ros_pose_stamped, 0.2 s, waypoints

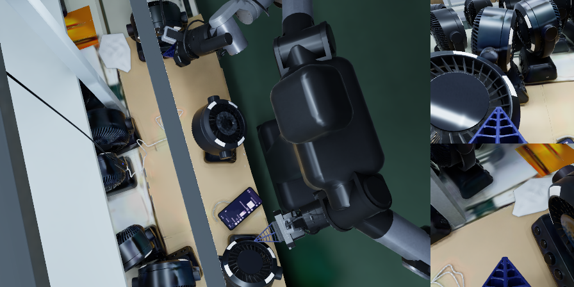R 355 -411 244, 73 -24 -64, -38 -92 -9, 0. L 235 250 226, 98 10 -15, 8 -99 -13, 0. Camera 346 165 1586, -5 -18 -98, -96 27 0
right_pose: {position: {x: 0.3550, y: -0.4113, z: 0.2438}, orientation: {x: 0.885, y: -0.195, z: 0.421, w: 0.042}}
right_gripper: {position: 0.0000}
left_pose: {position: {x: 0.2352, y: 0.2504, z: 0.2258}, orientation: {x: -0.757, y: 0.011, z: -0.648, w: 0.078}}
left_gripper: {position: 0.0000}

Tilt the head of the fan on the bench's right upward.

right_pose: {position: {x: 0.3509, y: -0.4474, z: 0.2220}, orientation: {x: 0.865, y: -0.222, z: 0.439, w: 0.095}}
left_pose: {position: {x: 0.2352, y: 0.2504, z: 0.2258}, orientation: {x: -0.757, y: 0.011, z: -0.649, w: 0.077}}
